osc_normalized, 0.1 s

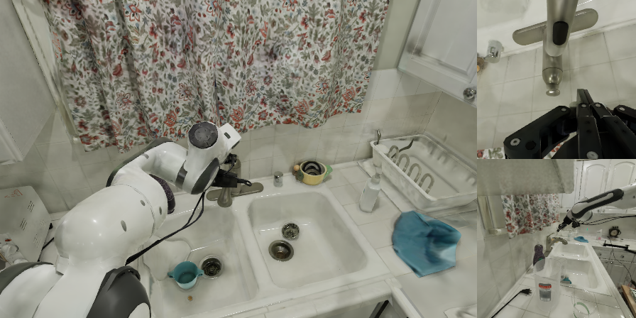R 731 -277 287, 66 -13 -74, 20 98 0, 0. Camera -51 -245 893, 79 -10 -60, -12 -99 0

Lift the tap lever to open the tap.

[0.007, -0.011, -0.010, 0.000, 0.000, 0.000, 0.99]
